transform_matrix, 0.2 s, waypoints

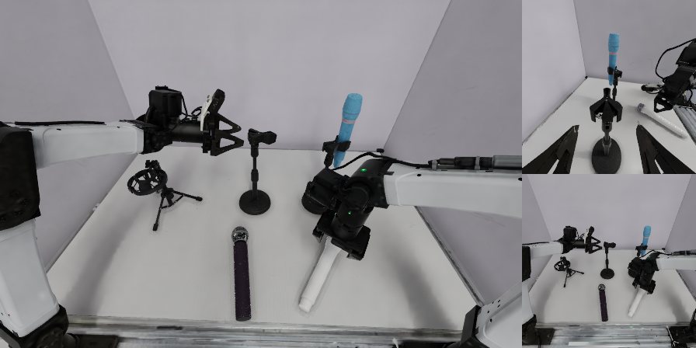R 216 -184 91, 11 -3 -99, 54 84 4, 73. L 428 73 280, 19 -97 -18, -98 -19 2, 76. Camera -90 6 592, 76 0 -65, 2 -100 1
right matrix: -0.835 0.539 0.110 0.216 0.539 0.842 -0.028 -0.184 -0.107 0.036 -0.994 0.091; gripper: 0.073
left matrix: 0.052 -0.981 0.188 0.428 -0.170 -0.194 -0.966 0.073 0.984 0.018 -0.177 0.280; gripper: 0.076

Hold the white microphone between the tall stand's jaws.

right matrix: -0.837 0.543 0.068 0.221 0.541 0.840 -0.045 -0.182 -0.081 -0.001 -0.997 0.080; gripper: 0.072
left matrix: 0.056 -0.982 0.181 0.428 -0.178 -0.188 -0.966 0.073 0.983 0.022 -0.185 0.280
